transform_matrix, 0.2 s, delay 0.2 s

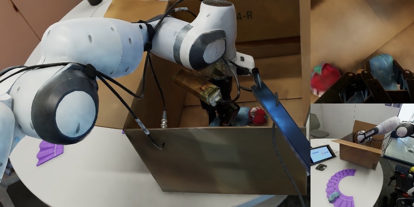R 631 -181 24, -29 19 -94, 53 84 0, 38. Camera -4 -561 871, 56 48 -67, 31 -88 -36
matrix: -0.793 0.535 -0.292 0.631 0.501 0.845 0.186 -0.181 0.347 0.001 -0.938 0.024; gripper: 0.038

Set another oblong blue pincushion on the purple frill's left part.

matrix: -0.790 0.535 -0.300 0.626 0.501 0.845 0.188 -0.179 0.354 -0.002 -0.935 0.106; gripper: 0.000
